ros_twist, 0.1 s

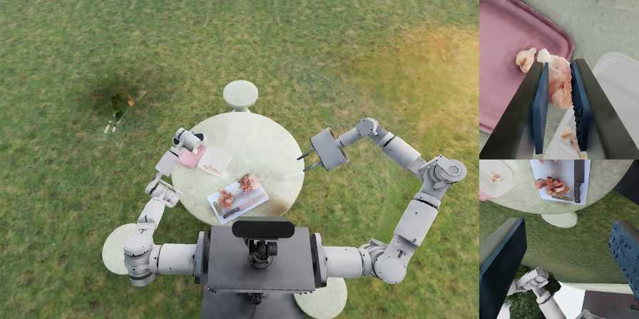R 435 -216 344, -13 68 -72, -88 -42 -24, 51. L 672 330 141, 42 -5 -91, 11 -99 10, 12. Camera -121 42 1355, 50 3 -87, 2 -100 -2

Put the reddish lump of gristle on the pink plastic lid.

right_twist: {linear: {x: 0.000, y: 0.000, z: 0.000}, angular: {x: 0.00, y: 0.00, z: 0.00}}
right_gripper: {position: 0.050}
left_twist: {linear: {x: 0.075, y: 0.071, z: -0.125}, angular: {x: -0.06, y: -0.26, z: 0.16}}
left_gripper: {position: 0.000}
